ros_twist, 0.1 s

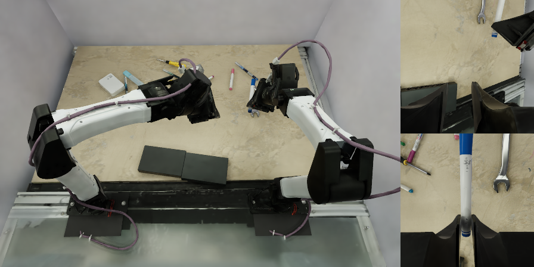R 327 -230 126, 63 23 -74, -13 -91 -39, 14. L 235 -76 194, 53 -47 -71, -7 -86 51, 35. Camera -186 -36 830, 49 -1 -87, -1 -100 0

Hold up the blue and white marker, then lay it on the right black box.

right_twist: {linear: {x: -0.111, y: 0.028, z: 0.007}, angular: {x: 0.26, y: -0.35, z: 0.26}}
right_gripper: {position: 0.000}
left_twist: {linear: {x: 0.005, y: -0.048, z: 0.002}, angular: {x: -0.11, y: -0.03, z: -0.13}}
left_gripper: {position: 0.035}
